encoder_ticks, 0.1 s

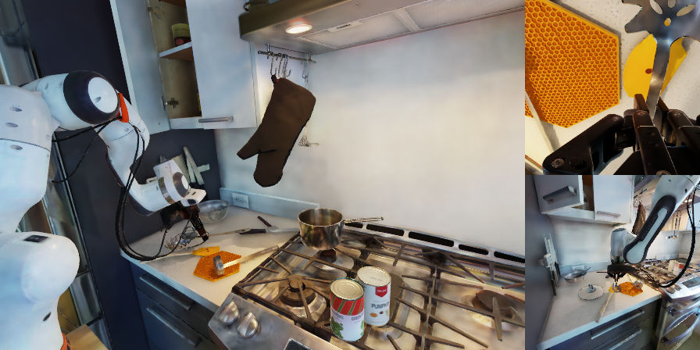R joints 34 24 -9 -123 -26 158 74, 571 241 81, 28 -12 -95, 42 91 1, 11. Camera -4 -560 562, 75 61 -25, 61 -78 -8
2433,2325,1943,654,1748,3841,2892,11

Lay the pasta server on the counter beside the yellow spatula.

2504,2347,1931,708,1754,3756,3029,0
